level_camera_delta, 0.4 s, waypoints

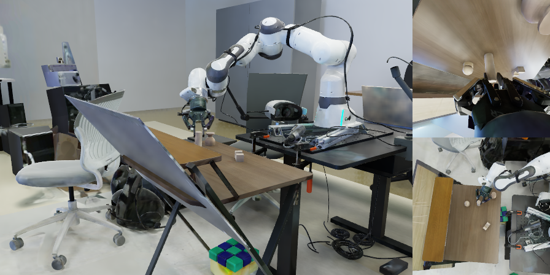R -30 311 1427, 3 71 -70, 100 0 4, 34. Camera 391, 0 22 97, 100 0 0

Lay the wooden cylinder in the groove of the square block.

R495501498500499501466
